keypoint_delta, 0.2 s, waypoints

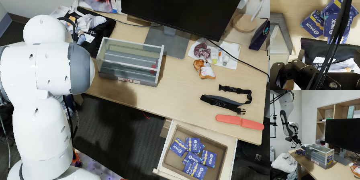R -316 969 627, 13 86 49, -97 2 24, 88. Camera 1122, 0 90 43, 100 0 0

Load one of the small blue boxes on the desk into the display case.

R476509507487503508494499497
